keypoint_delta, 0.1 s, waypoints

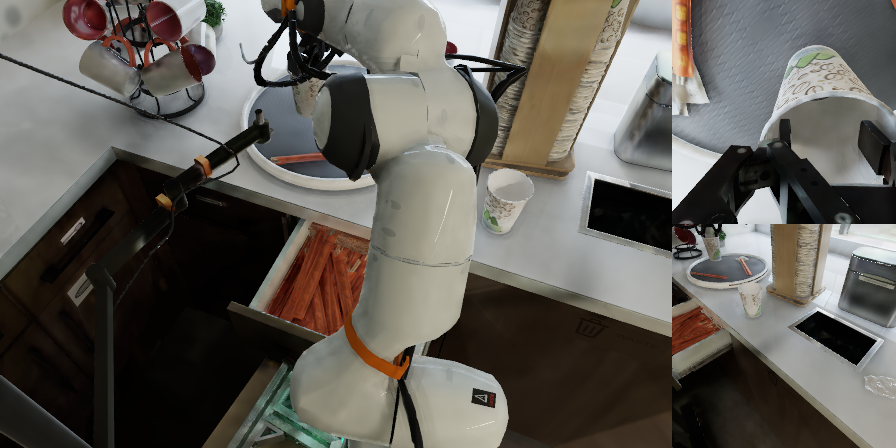R -74 688 980, -20 97 15, -58 1 -82, 54. Camera 855, -1 78 63, 100 1 0

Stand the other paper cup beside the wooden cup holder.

R550502443505496511495500508
